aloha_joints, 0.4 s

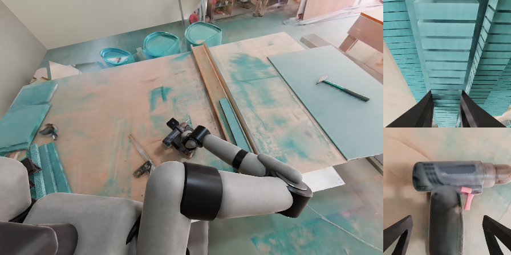R joints -29 63 -54 -131 46 42 0, 376 -76 83, 35 49 -80, 81 -58 0, 78. L joints -46 86 -87 -58 -65 -26 11, 175 657 57, 20 20 -96, -69 73 1, 26. Camera 41 -221 733, 53 12 -84, 8 -99 -9
[-0.799, 1.509, -1.515, -1.017, -1.141, -0.445, 0.189, 0.29, -0.503, 1.107, -0.950, -2.291, 0.794, 0.727, -0.007, 0.87]

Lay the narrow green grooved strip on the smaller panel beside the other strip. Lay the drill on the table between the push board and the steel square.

[-0.737, 1.468, -1.500, -0.981, -1.122, -0.395, 0.216, 0.13, -0.503, 1.107, -0.950, -2.291, 0.795, 0.727, -0.007, 0.89]
